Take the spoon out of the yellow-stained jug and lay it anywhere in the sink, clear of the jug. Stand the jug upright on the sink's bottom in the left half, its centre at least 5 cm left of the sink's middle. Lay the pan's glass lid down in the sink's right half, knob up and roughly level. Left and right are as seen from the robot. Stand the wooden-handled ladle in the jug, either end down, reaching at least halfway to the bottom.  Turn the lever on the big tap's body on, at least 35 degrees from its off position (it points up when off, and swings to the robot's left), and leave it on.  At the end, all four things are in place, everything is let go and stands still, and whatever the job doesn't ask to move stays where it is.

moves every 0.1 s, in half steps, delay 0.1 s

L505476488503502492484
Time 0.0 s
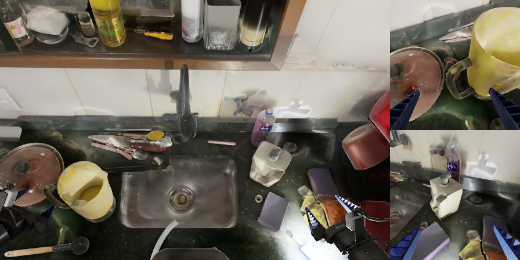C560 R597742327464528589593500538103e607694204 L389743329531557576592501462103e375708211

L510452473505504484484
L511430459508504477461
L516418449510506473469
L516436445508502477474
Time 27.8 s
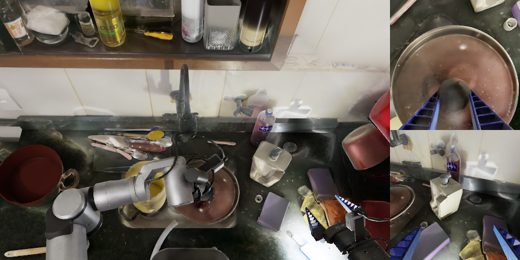C560 R597742327464528589593500538103e607694204 L513771349536589530564500423041e429712308

L488600521
L496592504e511558485
L498584498e511556483
L502566494
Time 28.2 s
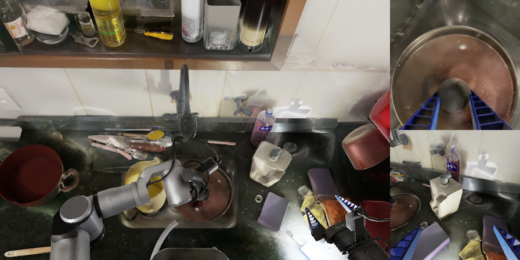C560 R597742327464528589593500538103e607694204 L511790353535589530565500424041e430722306

L500554496
L500548498
L500548496
L500530496
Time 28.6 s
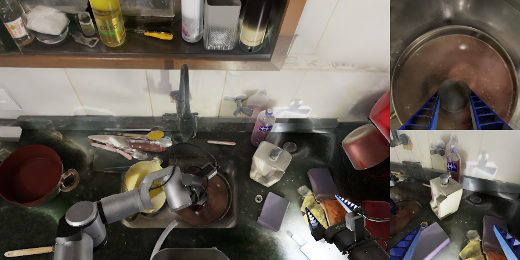C560 R597742327464528589593500538103e607694204 L511800353535589530565500424041e431728304

L500512496
L502504496
L502504496
L502504496
L502504496
L502504496
L500504496
L500504498
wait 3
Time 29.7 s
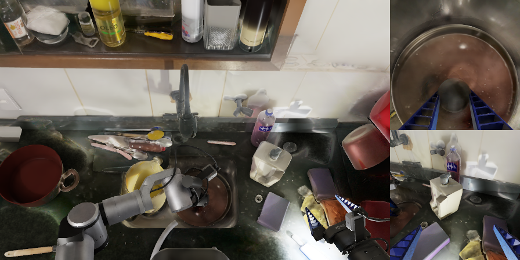C560 R597742327464528589593500538103e607694204 L511803353535589529565500424041e432729303

hold
L500500498500500500522
L500500498500500500522
L500500500500500500519
hold
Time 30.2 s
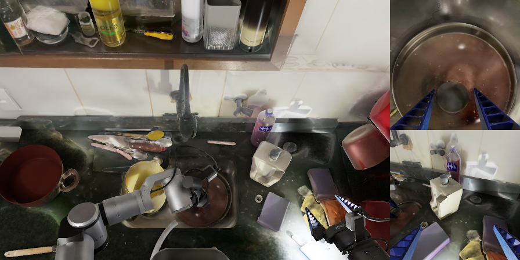C560 R597742327464528589593500538103e607694204 L511803353535589529564500424059e431729303

hold
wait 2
L487468491
L476438480
L491428467500504502500
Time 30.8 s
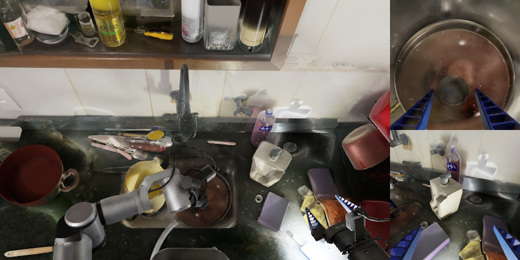C560 R597742327464528589593500538103e607694204 L509800351534589529565500424061e429728303

L506436453498510502500
L515442433494520504487
L514444419491524509487
L487444415491526511484
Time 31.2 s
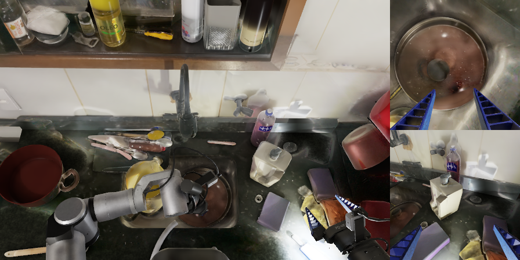C560 R597742327464528589593500538103e607694204 L509788339533592522558499418054e425722305

L456444421493526513490e468482499
L421450434495520512494e443486490
L409456439495518508500
L392464452495514508500
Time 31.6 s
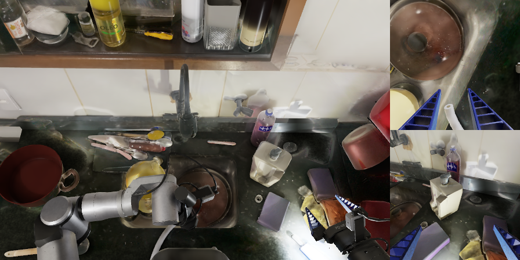C560 R597742327464528589593500538103e607694204 L497777323527596511543498410041e418717304

L386468459497512508500
L381474465499510508500
L381476467497510508500
L377480472497510510500
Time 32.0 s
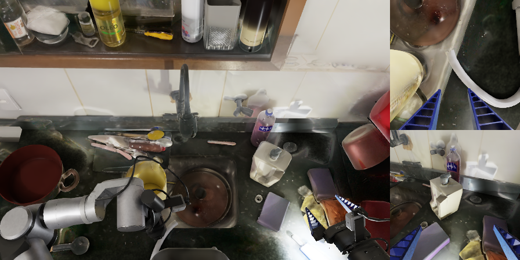C560 R597742327464528589593500538103e607694204 L473771315522597506535498406041e399710296

L378482474497510512500
L378488474497510514500
L378490478497510514500
L380496479495510516500
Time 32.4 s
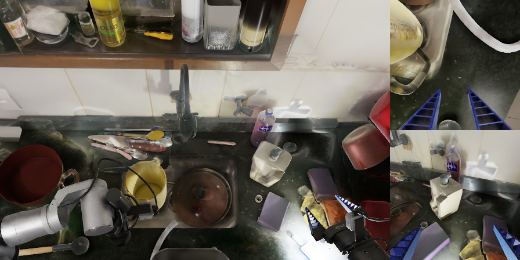C560 R597742327464528589593500538103e607694204 L447768309513599502527498404041e383702282

L380502483495510518500
L384510485494510521500
L387514489494510523500
L407516491494510521500
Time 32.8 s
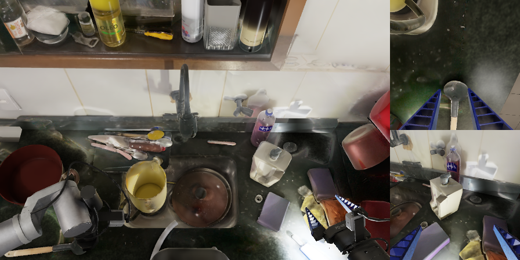C560 R597742327464528589593500538103e607694204 L422769306499600498518498402041e375694270

L427516494495508518500
L462508497499504510500
L488502497
hold
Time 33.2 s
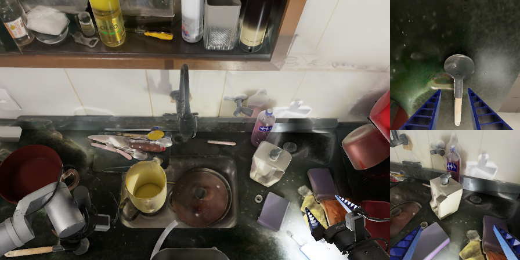C560 R597742327464528589593500538103e607694204 L410771305488599496513497401041e374692266

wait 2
L481526489500502502494
L460550479502504506495
L462558473500504506500
L474554480
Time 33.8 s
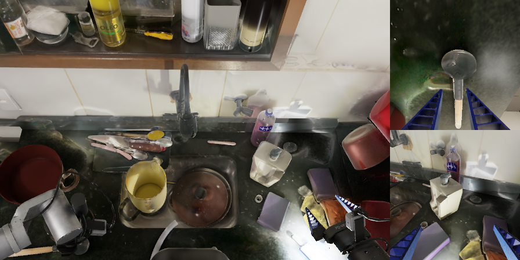C560 R597742327464528589593500538103e607694204 L405778303486599498511499401036e373691263

L485552489
L487550493
L496530496498500500464
L498510496498500500464
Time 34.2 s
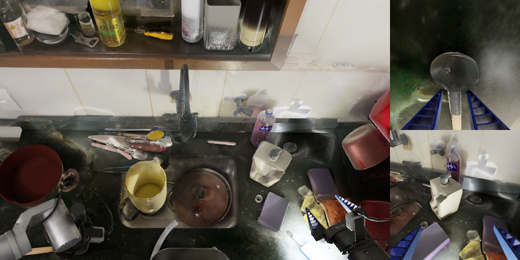C560 R597742327464528589593500538103e607694204 L402787301485599498510499401029e372693262

L500500500500500500479
L500500502500500500483
L500500500500500500483
L500500500500498500483
L509472511
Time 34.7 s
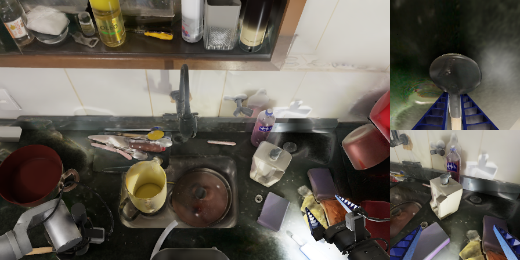C560 R597742327464528589593500538103e607694204 L402788301485599497510499401018e372694262

L518442523
L529420536
L537414533
L524448524
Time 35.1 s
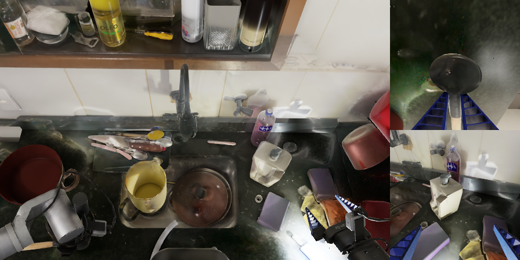C560 R597742327464528589593500538103e607694204 L406776304485599495511497401018e373693264

L507484513
hold
hold
L519480517503500492490
L539462531507498483490
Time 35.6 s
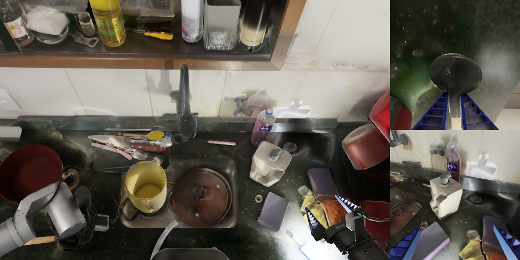C560 R597742327464528589593500538103e607694204 L409772306486599497511498401018e374692267

L554444550512494475490
L563436555514494469490
L565430557516494469490
L567428555514492469490
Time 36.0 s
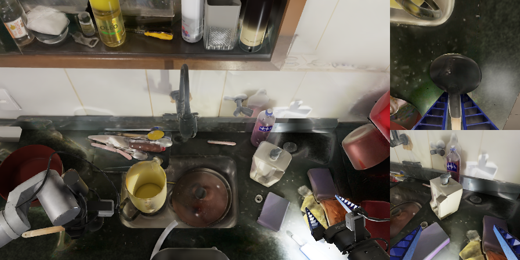C560 R597742327464528589593500538103e607694204 L420761315505600503514503401018e375690267

L569426555514492469490
L568426553514494469490
L568424549511496467490
L570422547511494467490
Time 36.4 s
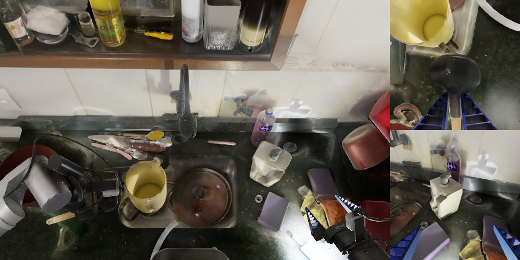C560 R597742327464528589593500538103e607694204 L435746325528595512520507402018e376689270

L570420545511494467490
L569420541511496467490e512518527
L567422541509496467490e512522529
L568424543507496465490
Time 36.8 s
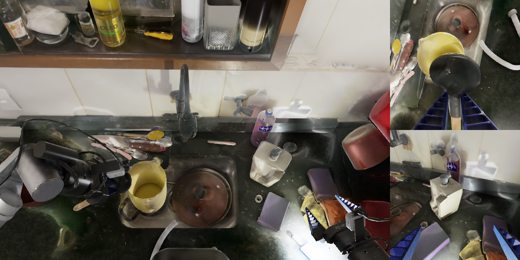C560 R597742327464528589593500538103e607694204 L449730334549585520525508404018e378691274

L566426547509496463490
L566430549509496463490
L564432549507496463490
L564434551507496463490
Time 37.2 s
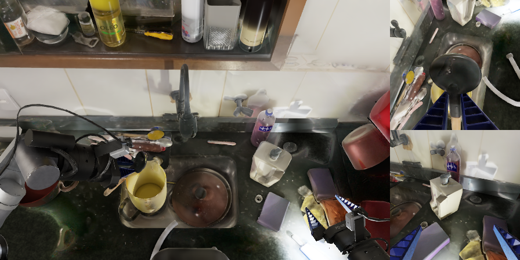C560 R597742327464528589593500538103e607694204 L463716344568568526530507405018e381695280

L558442550507496465490
L554452546505496467490
L537490533504496476490
L524526522503498484490
